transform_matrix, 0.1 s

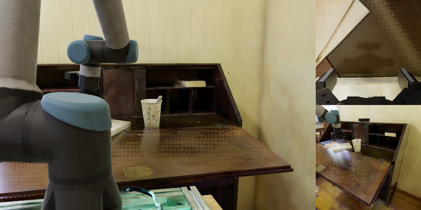R 549 44 62, 9 16 -98, 86 -51 0, 85. Camera -480 -62 280, 97 -17 -18, -18 -98 0
matrix: 0.505 0.859 0.088 0.549 0.845 -0.512 0.155 0.044 0.179 -0.004 -0.984 0.062; gripper: 0.085

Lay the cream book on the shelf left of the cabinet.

matrix: 0.497 0.864 0.085 0.553 0.849 -0.504 0.157 0.044 0.178 -0.005 -0.984 0.045
